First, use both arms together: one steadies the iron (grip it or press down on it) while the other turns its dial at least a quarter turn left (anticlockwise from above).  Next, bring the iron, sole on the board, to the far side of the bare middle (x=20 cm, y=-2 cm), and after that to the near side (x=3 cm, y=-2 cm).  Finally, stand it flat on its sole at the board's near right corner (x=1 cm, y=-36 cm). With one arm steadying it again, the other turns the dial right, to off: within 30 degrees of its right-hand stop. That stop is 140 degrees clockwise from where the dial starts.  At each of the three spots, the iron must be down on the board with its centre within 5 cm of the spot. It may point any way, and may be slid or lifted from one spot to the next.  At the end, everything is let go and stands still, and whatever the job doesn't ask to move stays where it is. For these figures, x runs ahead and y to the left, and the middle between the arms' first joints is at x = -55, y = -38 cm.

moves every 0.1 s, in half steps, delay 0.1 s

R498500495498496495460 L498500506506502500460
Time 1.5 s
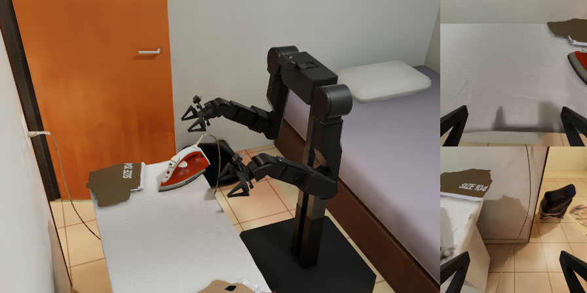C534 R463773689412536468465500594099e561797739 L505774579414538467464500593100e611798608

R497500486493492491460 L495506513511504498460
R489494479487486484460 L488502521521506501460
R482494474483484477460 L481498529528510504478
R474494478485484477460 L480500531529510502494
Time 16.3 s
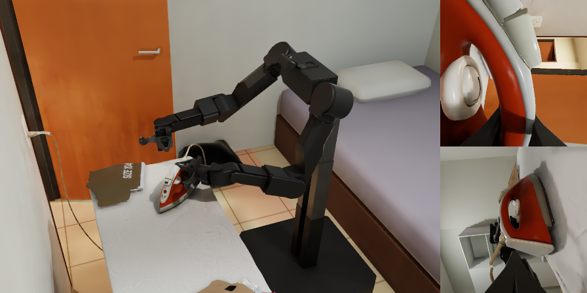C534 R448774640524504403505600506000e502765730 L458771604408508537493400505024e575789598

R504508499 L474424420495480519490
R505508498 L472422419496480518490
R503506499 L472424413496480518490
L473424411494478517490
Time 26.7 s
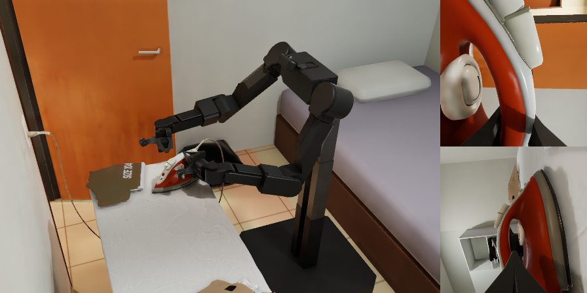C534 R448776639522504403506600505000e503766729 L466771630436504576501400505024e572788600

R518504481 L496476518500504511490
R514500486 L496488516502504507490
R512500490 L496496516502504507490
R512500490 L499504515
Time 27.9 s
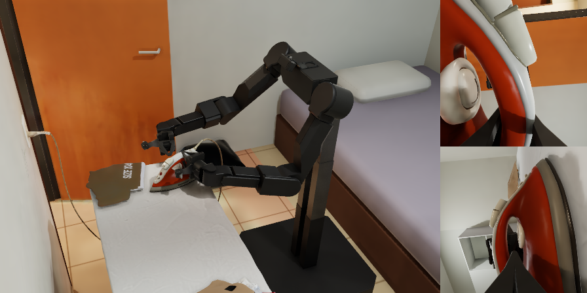C534 R451776635524504403506600505000e503767728 L464771630436498577509400504024e571788600

L503524514501504492490
L505522515501504492490
L506524513500504494490
L506524513500504494490
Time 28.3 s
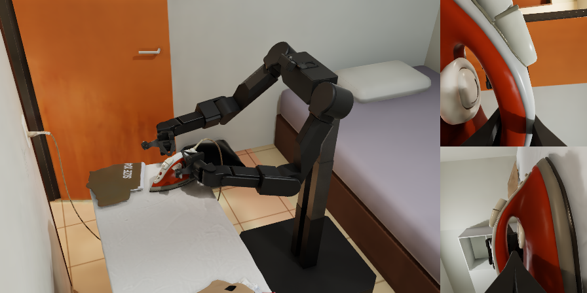C534 R451776635524504403506600505000e503767726 L464771630436498577508400504024e571788600

L505524515500504494490
L506524513500504494490
R491496473500494500500 L506524513500504494490
R481490448500490500500 L506524513500504494490
R475490434 L506524513500504494490
R481484442 L506524513500504494490
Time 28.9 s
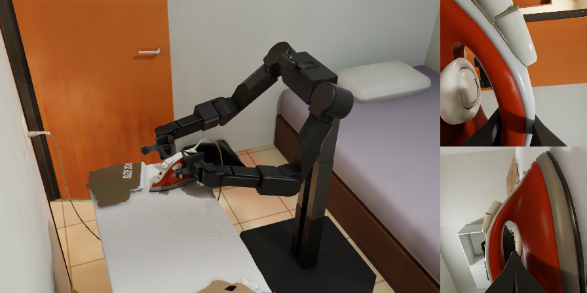C534 R451776626529503404505600505000e501765720 L464771630436498577508400504024e571788600

R492502463 L505524515500504494490
R498510471 L506524513500504494490
R494512483 L506524513500504494490
R491518495 L505524515500504494490
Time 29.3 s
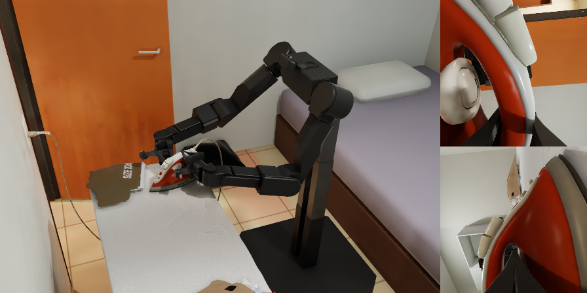C534 R452778619529503404505600505000e500763713 L464771630436498577508400504024e571788600

R497518509 L506524513500504494490
R507518522 L506524513500504494490
R519516530 L506524513500504494490
R527516536 L506524513500504494490
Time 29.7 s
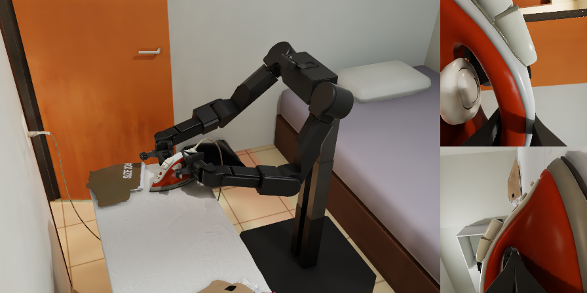C534 R453777620528503404505600505000e501764715 L464771630436498577508400504024e571788600

R527516536 L506524513500504494490
R528514534 L506524513500504494490
R526514533 L506524513500504494490
R527514531 L506524513500504494490
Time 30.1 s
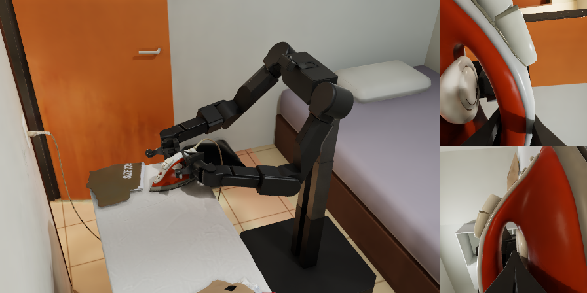C534 R459777624529503404504600504000e505769721 L464771630436498577508400504024e571788600

R505500527 L506524513500504494490
R483486524 L505524515500504494490
R459486513 L504524512500502494490
R442484507 L504524512500502494490
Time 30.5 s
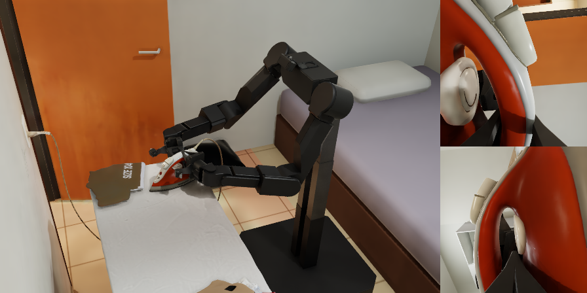C534 R461778626531504405506600506000e505769722 L464771631436498577509400504024e571788600

R434486489 L504522512500504494490
R444486471 L504524512501504492490
R465494462 L504522512500502494490
R474500465 L504524512500502494490
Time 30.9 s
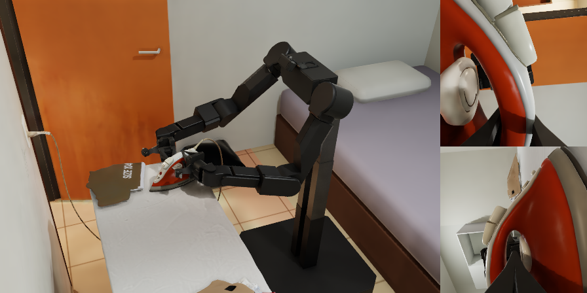C534 R453776622529503404505600505000e501764717 L464771631436498577509400504024e571788600

R480516484 L504522512500504494490
R484524496 L504522512500504494490
R495520513 L504522512500502494490
R506520524503502497500 L504524512500502494490
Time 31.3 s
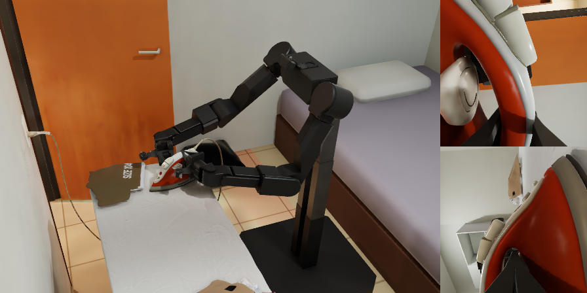C534 R452777619530503404504600504000e500763713 L464771631436498577509400504024e571788600

R516518531 L506524513500504494490
R522520538 L506522513500504494490
R525518537 L504522512500502494490
R526518535 L504522512500502494490
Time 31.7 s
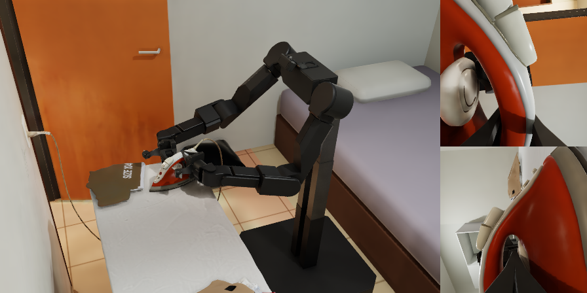C534 R456777622529503404504600504000e503767718 L464771631436498577508400504024e571788600

R529516532 L506522513500504494490
R530516530 L506522513500504494490
R507502526 L506522513500504494490
R484488522 L504522512500502494490
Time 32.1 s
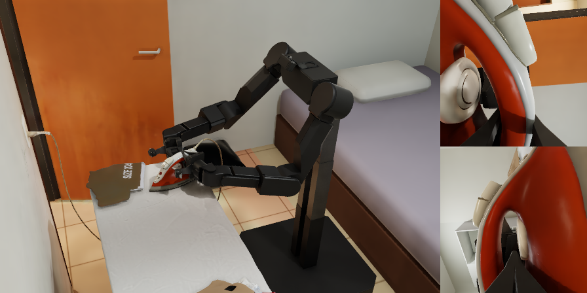C534 R461777625530503405504600504000e506770723 L464771631436498577508400504024e571788600

R465488526 L504524512500502494490
R457488529 L506522513500504494490
R449490528502506501500 L506524513500504494490
R452490525502506501500 L504522512500502494490
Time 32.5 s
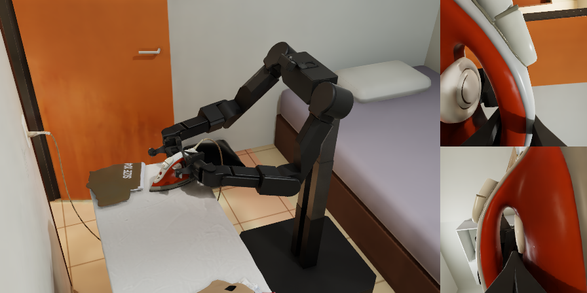C534 R459778628531504405505600506000e505769723 L464771631436498577508400504024e571788600

R458488521500506500500 L504524512500502494490
R461488520 L506522513500504494490
R460486522 L506524513500504494490
R460484522 L504522512500502494490
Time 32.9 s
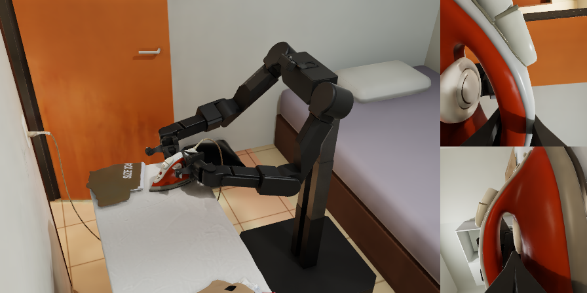C534 R456778629531505405506600507000e504768723 L464771631436498577508400504024e571788600

R463482520 L504522512500502494490
R466484517 L506522513500504494490
R470484517 L506522513500504494490
R473484516 L504522512500502494490
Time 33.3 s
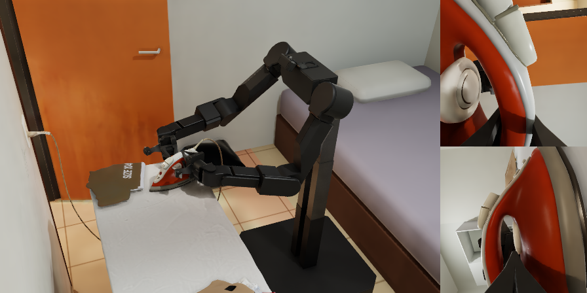C534 R455778630531505405506600507000e503766723 L464771631436498577508400504024e571788600

R474482514 L504522512500502494490
R473482516 L506522513500504494490
R473484516 L506524513500504494490
R481488512 L504522512500502494490
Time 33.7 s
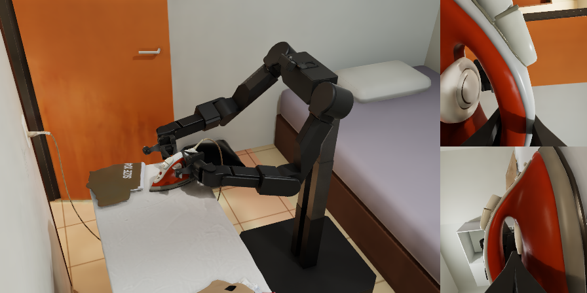C534 R453777631530504405505600506000e502766723 L464771631436498577508400504024e571788600

R490494505 L504522512500502494490
L506522513500504494490
L506522513500504494490
L504522512500502494490
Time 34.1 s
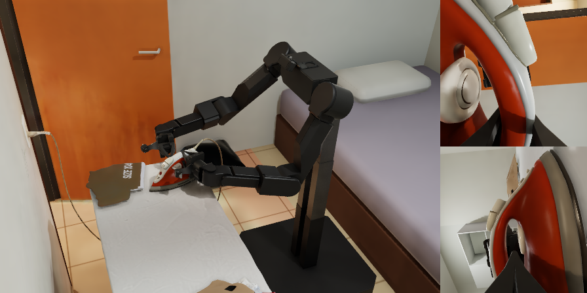C534 R452776632529504404506600506000e501765723 L464771631436498577508400504024e571788600

L504522512500502494490
L506522513500504494490
L506524513500504494490
L504522512500502494490
R495500479 L504522512500502494490
R490502458500504500500 L506522513500504494490
R499504440 L506524513500504494490
R518508432 L504522512500502494490
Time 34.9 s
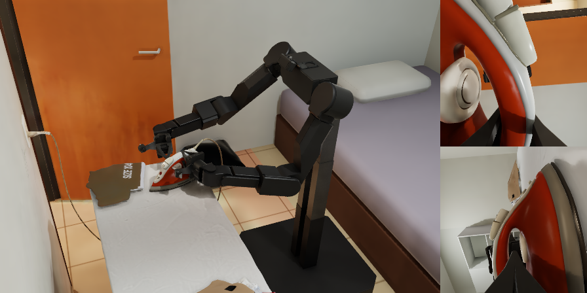C534 R449775627526503403505600505000e500763720 L464771631436498577508400504024e571788600

R521514444 L504522512500502494490
R518514456 L506522513500504494490
R515526471 L506524513500504494490
R515536478 L506524513500504494490
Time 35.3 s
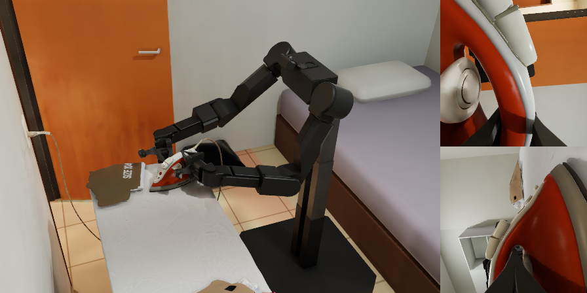C534 R450776621526502403504600503000e500763714 L464771630436498577508400504024e571788600

R524536487505496498500 L506522513500504494490
R534534500508498496500 L507522515500504494490
R542528509505498498500 L509522516500504494490
R552528515502494501500 L509522516500504494490
